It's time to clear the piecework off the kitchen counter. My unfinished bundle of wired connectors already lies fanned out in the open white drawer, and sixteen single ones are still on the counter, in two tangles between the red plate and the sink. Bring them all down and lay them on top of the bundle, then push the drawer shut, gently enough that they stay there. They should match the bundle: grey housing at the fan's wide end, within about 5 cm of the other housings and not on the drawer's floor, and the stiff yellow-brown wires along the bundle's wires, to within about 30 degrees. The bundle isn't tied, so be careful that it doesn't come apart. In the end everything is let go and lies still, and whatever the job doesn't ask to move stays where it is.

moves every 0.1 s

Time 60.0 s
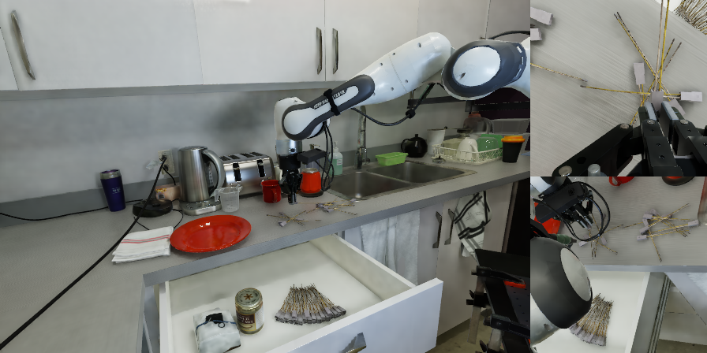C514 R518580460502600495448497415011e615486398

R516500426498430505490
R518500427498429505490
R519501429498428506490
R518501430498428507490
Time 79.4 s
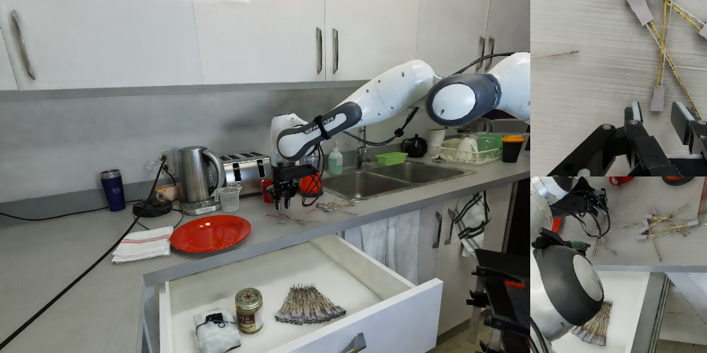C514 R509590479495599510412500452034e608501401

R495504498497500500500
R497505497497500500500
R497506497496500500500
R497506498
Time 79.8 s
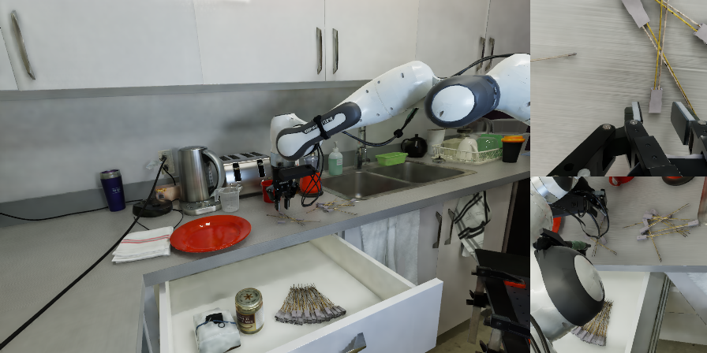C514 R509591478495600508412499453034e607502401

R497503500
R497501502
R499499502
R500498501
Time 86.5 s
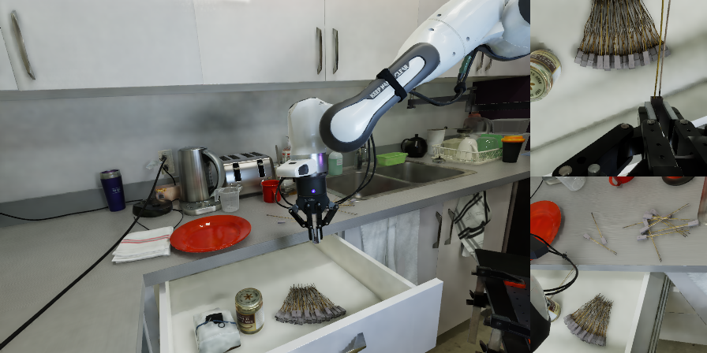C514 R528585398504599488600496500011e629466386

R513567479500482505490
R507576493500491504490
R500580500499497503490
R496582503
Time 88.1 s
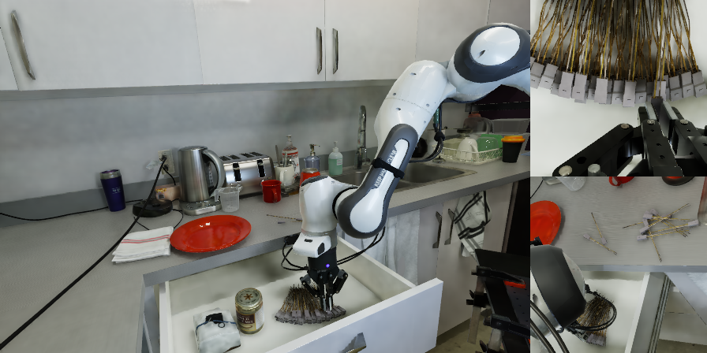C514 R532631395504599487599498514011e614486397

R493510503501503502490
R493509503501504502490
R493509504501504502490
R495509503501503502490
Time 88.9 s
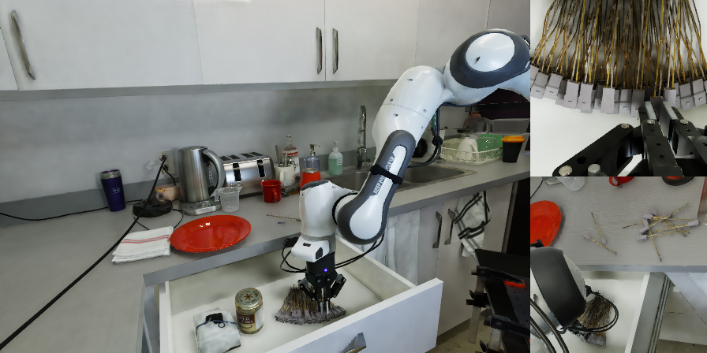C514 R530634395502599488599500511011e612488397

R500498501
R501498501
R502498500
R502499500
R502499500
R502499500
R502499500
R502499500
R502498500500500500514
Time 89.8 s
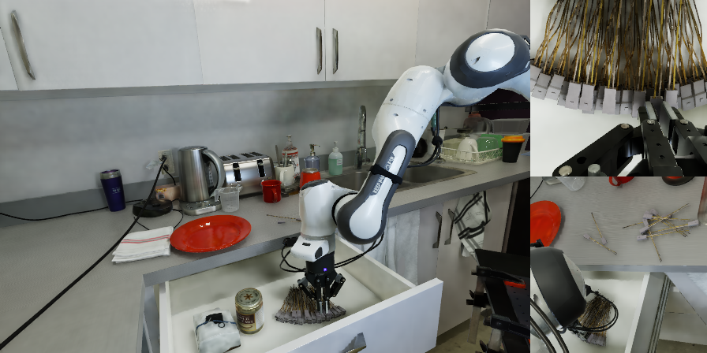C514 R530633395501599488599500511011e612488397

R502498500500500500511
R502497500500500500511
R502495500
R502487500
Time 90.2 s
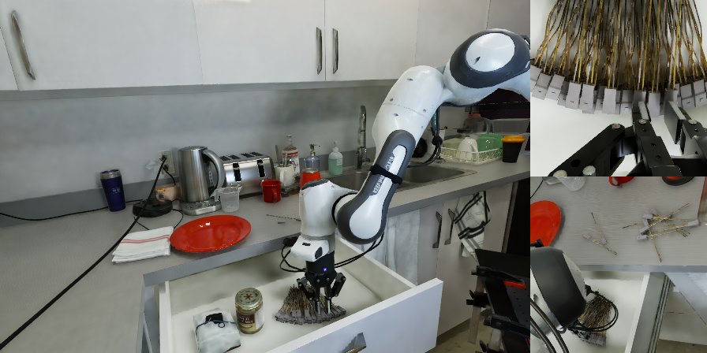C514 R530633395501599488599500511022e613487396

R502478500
R503457499501509499500
R505438497501517497500
R507419496501527495500
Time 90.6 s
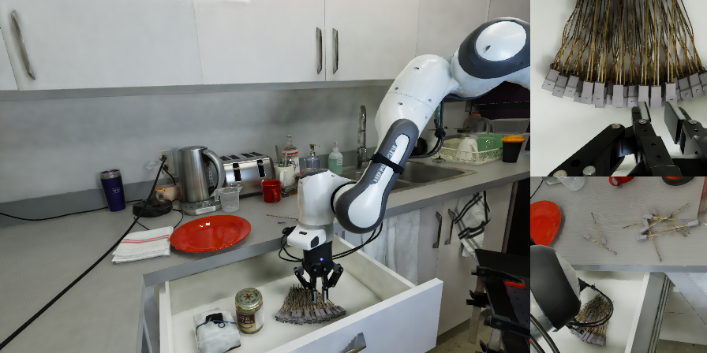C514 R527624397500599490600501502022e616482394

R509406495501533495500
R509402500501538495500
R509402506501541495500
R504413523501543495505
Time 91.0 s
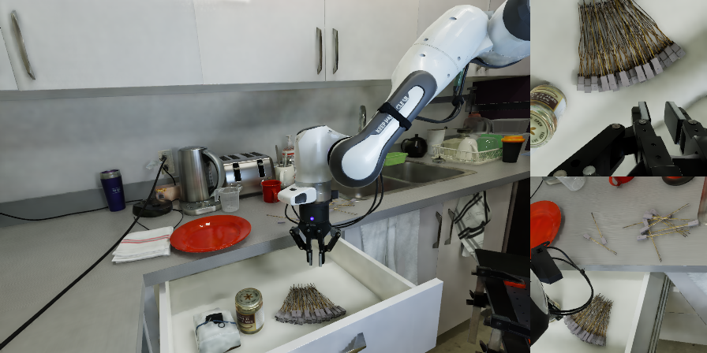C514 R526596400499600493593498464022e625469385

R497424537501545495505
R487445555501546496507
R478462567500547497500
R471482573499547497506
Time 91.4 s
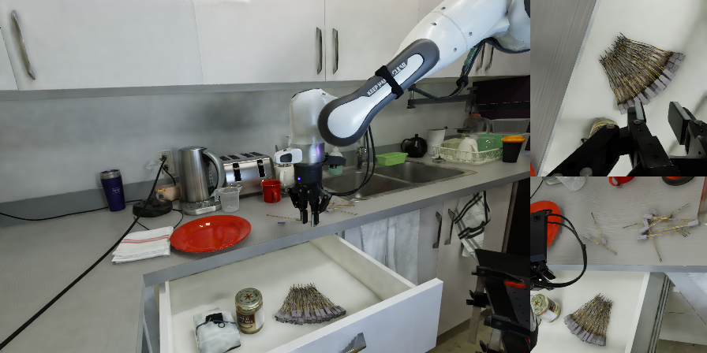C514 R525577418499600499567500426029e629465383

R465496575498546498500
R460510576498544498506
R457518577498543498500
R458527570498540498500
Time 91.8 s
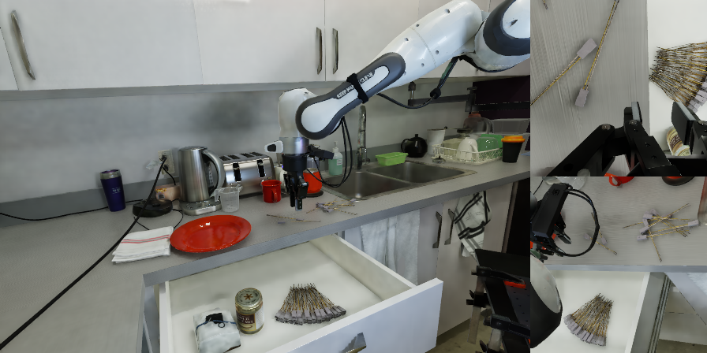C514 R518576442499600501527501404035e622474391

R460533564498538499500
R466539546498529499500
R472542532498521500500
R478536516498512500500
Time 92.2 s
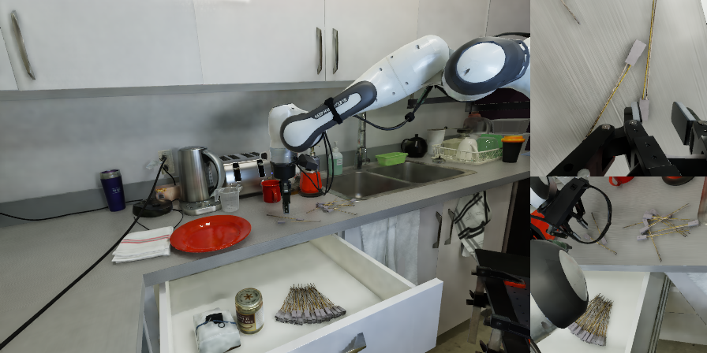C514 R511586457500600502498502400035e613489398

R483529506497506500500
R486517500497503500500
R489508499
R491503498
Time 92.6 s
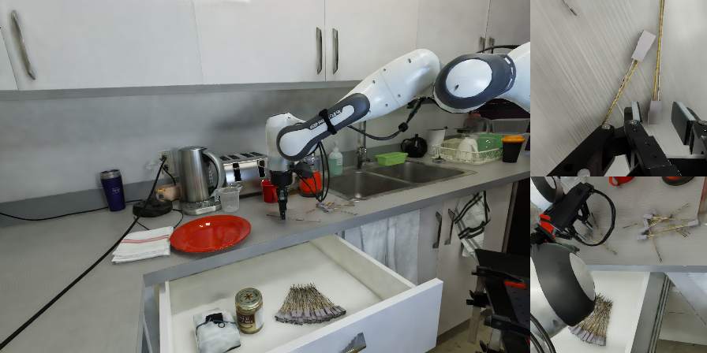C514 R509591459500600502494502400035e610494399

R493502497
R495503496
R496504495
R496504496
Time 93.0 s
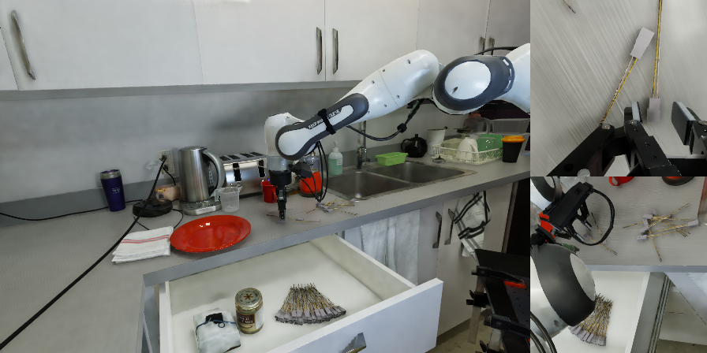C514 R508591458500600501493501400035e609495399

R496503498
R497502500
hold
hold
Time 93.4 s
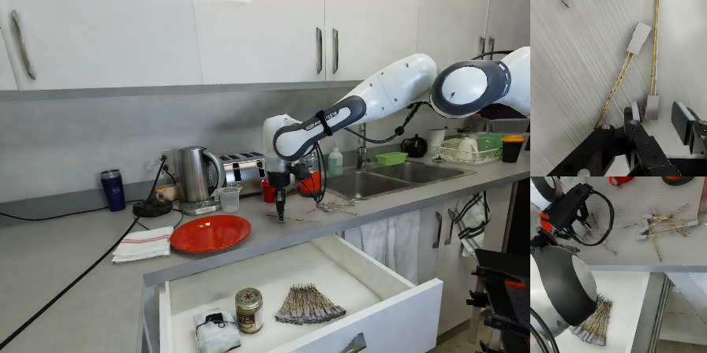C514 R507592458500600500493500400035e608497399

hold
R501499500
R502499499
R502499499
R502499499
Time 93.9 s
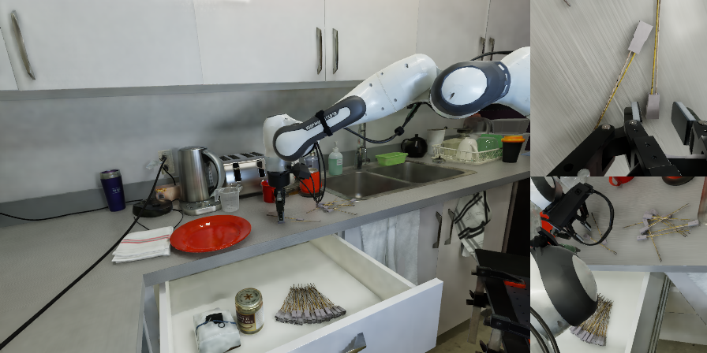C514 R507592458500600500493500400035e608497399

R502499499
R502499499
R502499499
R503505499
R504510499
R504512499
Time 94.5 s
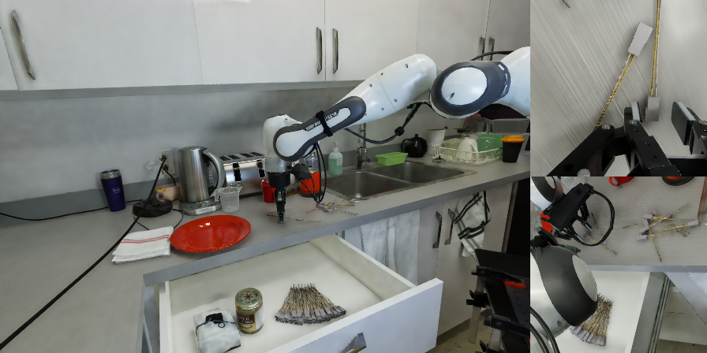C514 R508593458501600499493499400035e608497399

R502512500
R500509501
R498506501
R497505502
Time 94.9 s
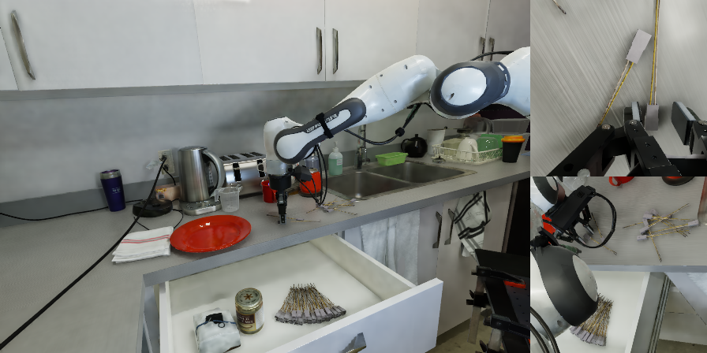C514 R509594457502600499493499400035e608498399

R496504502
R496504502501500502488
R497504502501500502488
R498504501501500501475
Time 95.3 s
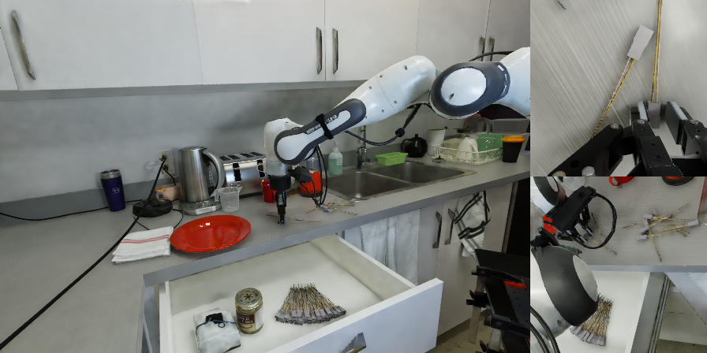C514 R508595458500600500494500400024e608498400

R499502501501500500484
R500500501500500500476
R499500501500500500485
R499496501500500500489
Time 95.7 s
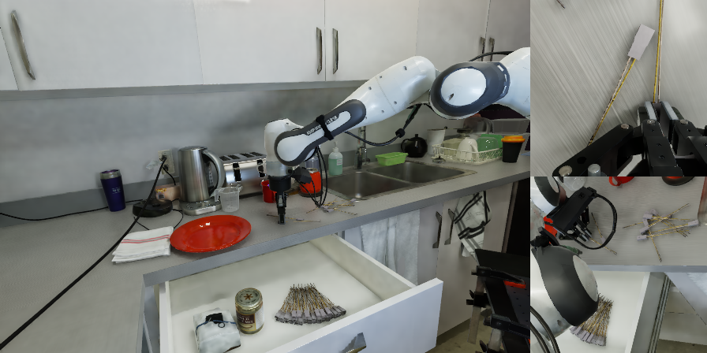C514 R508595458500600500494500400011e608498400

R499492500500500500489
R499482500500500500489
R499471500
R500460500
R502452498
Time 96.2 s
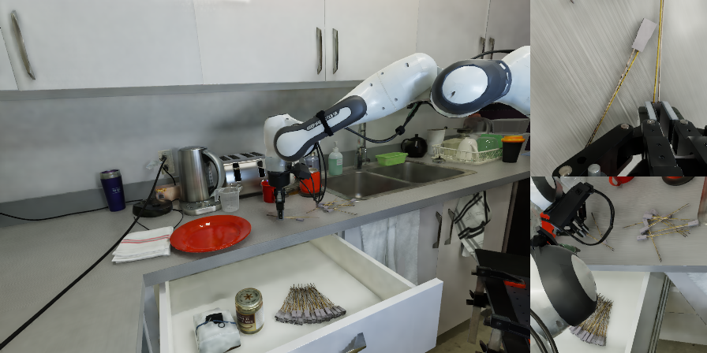C514 R507590459499600501493501400011e609496399

R504457496
R504464495
R504477494
R504487494
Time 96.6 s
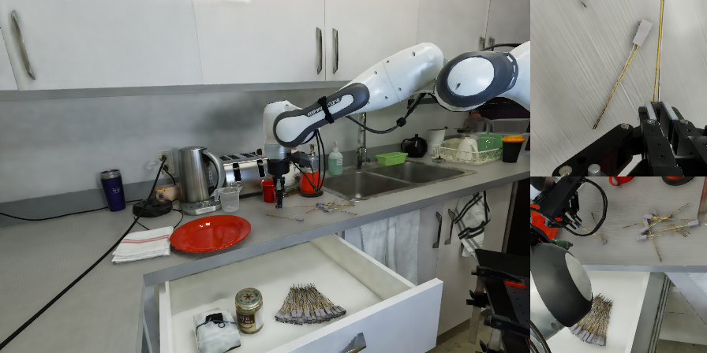C514 R507581459499600502493502400011e610493398

R504493494
R503494494
R503494494
R503494494
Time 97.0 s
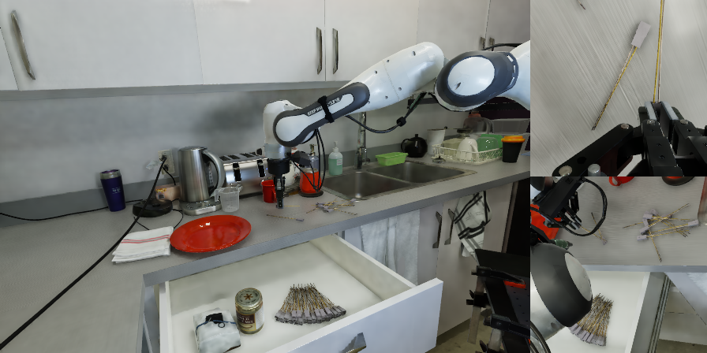C514 R507581459499600501493501400011e610493398

R502494495
R501494497
R501496499
R501498500
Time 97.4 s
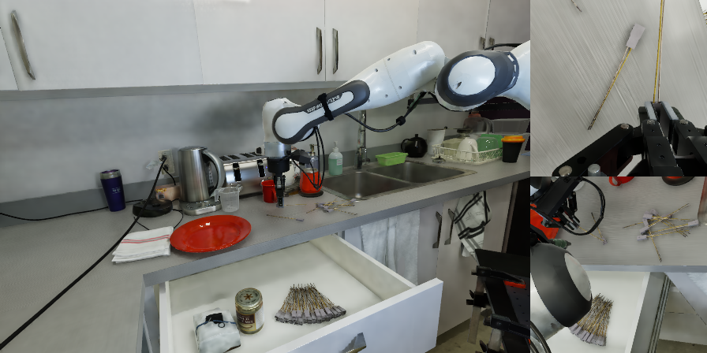C514 R508580458500600500494500400011e610493398

hold
hold
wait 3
R502501491500487500490
R504501482500473500490
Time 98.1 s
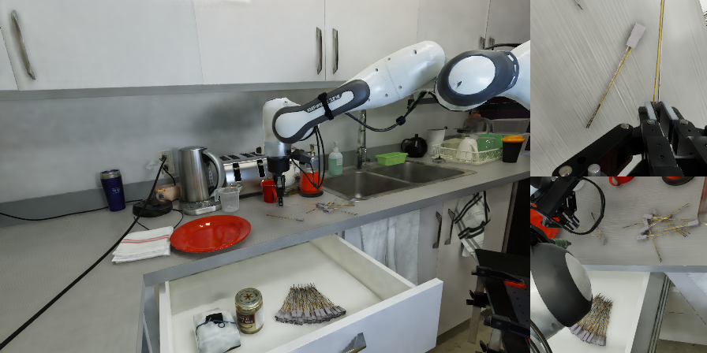C514 R507580457500600499500499400011e611492398

R511501459500460500490
R517500442501453500490
R524499425502446501490
R530498415503443501490
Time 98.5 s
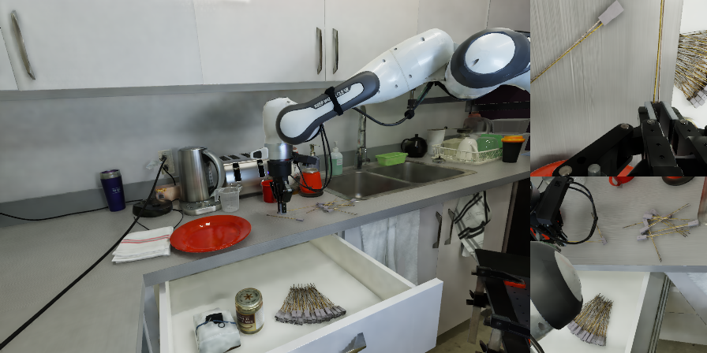C514 R508580440500600495546495411011e614484395

R535499410503440502490
R539500410504440502490
R540508413504441503490
R540515416504443503490
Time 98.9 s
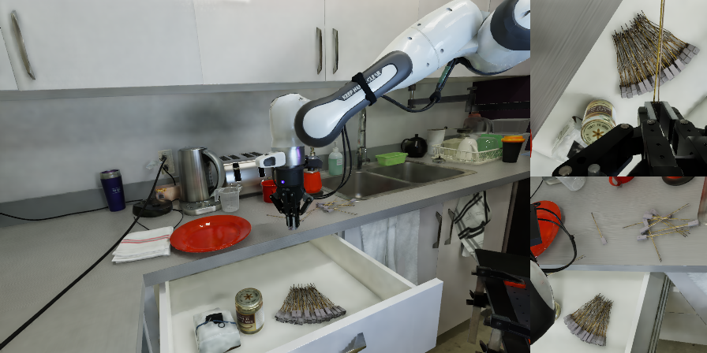C514 R515580410501600493588496454011e622472387

R535538432504447503490
R529558448504450504490
R520578474503466503490
R511591493502481503490
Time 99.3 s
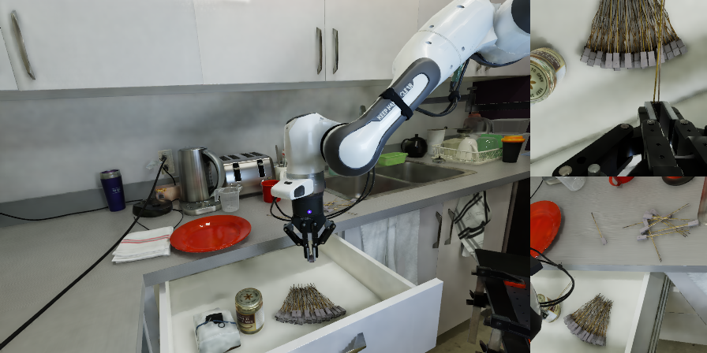C514 R523595393503600496600497497011e623470385

R501593505501491503490
R494592510501496503490
R490580509501497503490
R487568507502498503490
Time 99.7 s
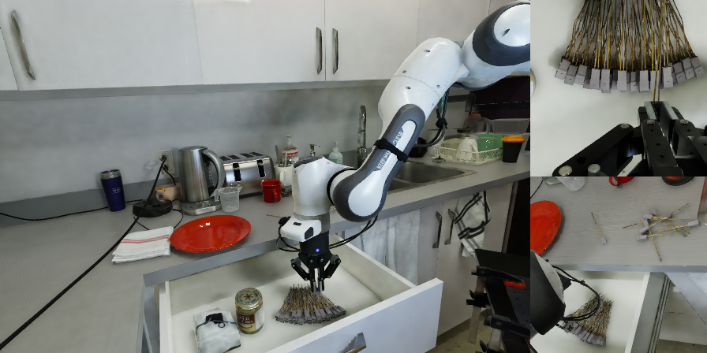C514 R526620395503600495600497502011e616480391

R485549505502499503490
R484535504502500503490
R485524503503501503490
R487518503503501503490
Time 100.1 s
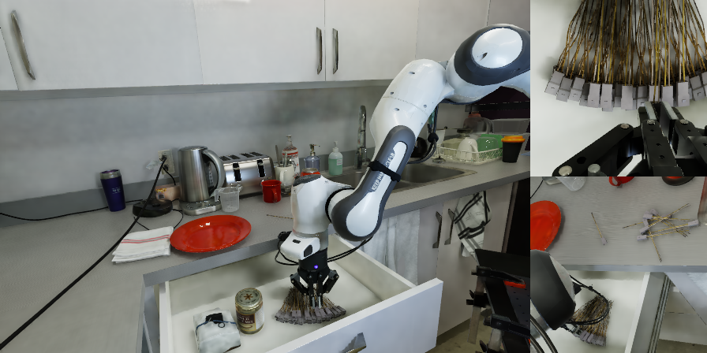C514 R525629395503600494600498503011e611487393

R489515503503501503490
R490513502503500502490
R490511503503500502490
R491510503503501502490
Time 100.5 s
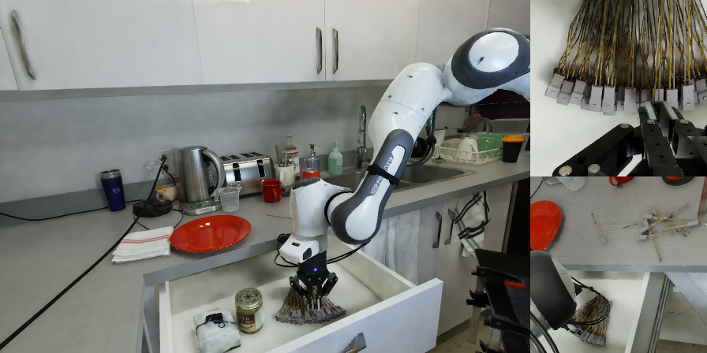C514 R524631395502600494600498503011e610488393

R491508502503501502490
R492508502503501502490
R492508502503500502490
R492508502503500502490
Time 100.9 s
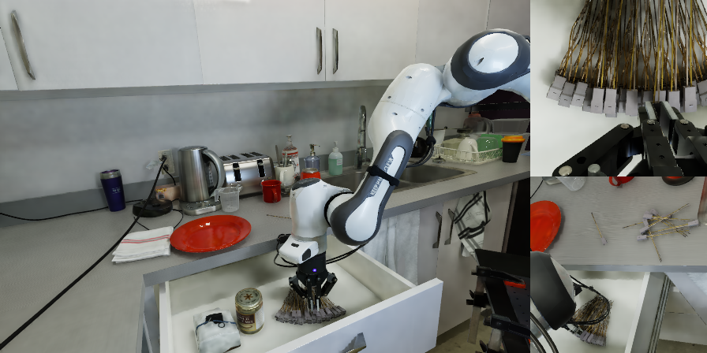C514 R524632396502600495600498503011e610489393

R493507501
R495505501
R497503501
hold
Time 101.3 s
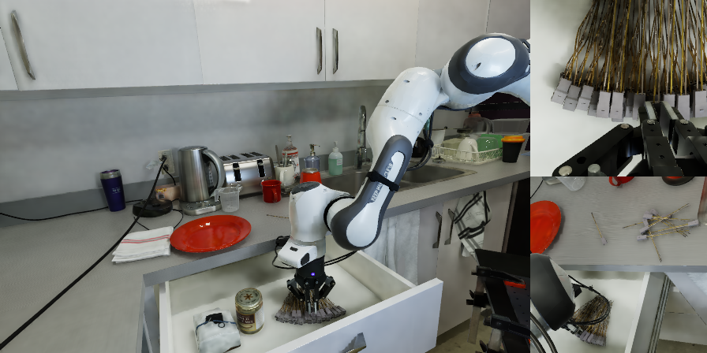C514 R522633396501600497600499502011e608490393

hold
hold
hold
hold
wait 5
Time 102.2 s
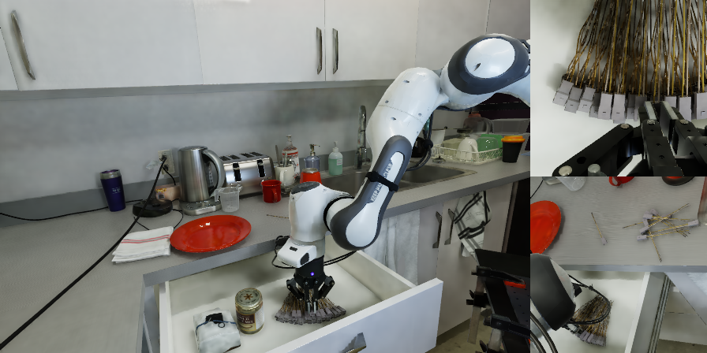C514 R522633396501600497600500502011e608490393

R501498499499500500514
R501498499499500500511
R501497499499500500511
R501495499
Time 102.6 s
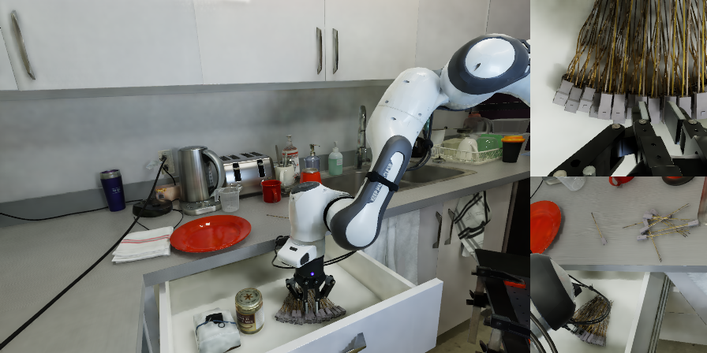C514 R522633396501600497600500502022e608490393

R501487499
R501479499
R502457500500511500500
R504439499500521499500
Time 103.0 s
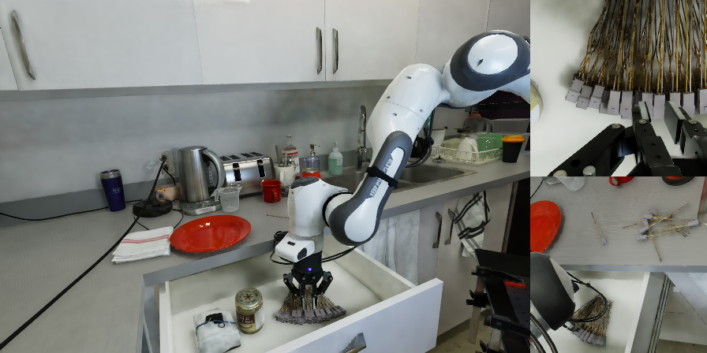C514 R520629397498600497600502497022e610487392

R509420498500533497500
R513407496500540496500
R516402502500546496500
R517403507500550496500
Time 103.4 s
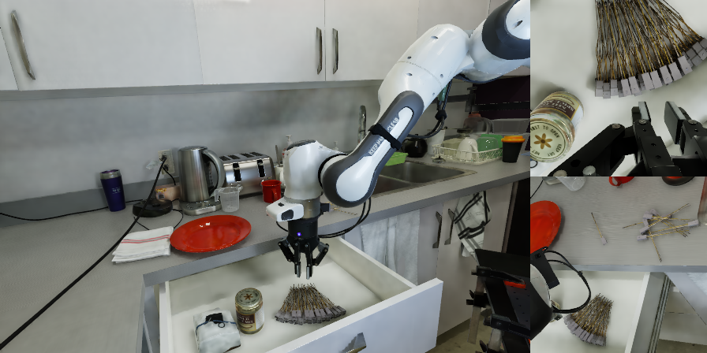C514 R518604399498600498591501459022e618475386

R519413524499553496505
R518423538499555497505
R517443558499556497507
R513459570498557497500
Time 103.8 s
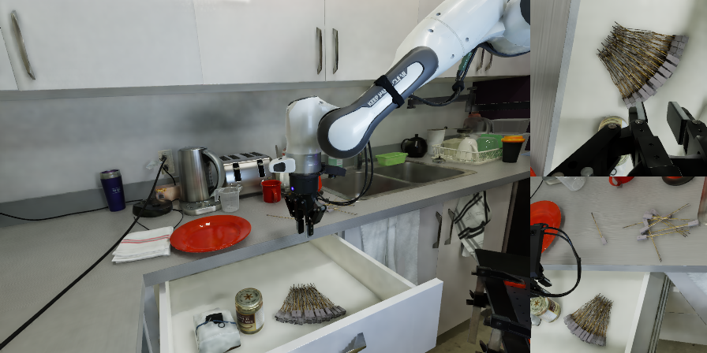C514 R521581412498600501555502417028e627466381

R510478578497556498506
R506491581497556498500
R502503581497554499506
R498512580496553499500
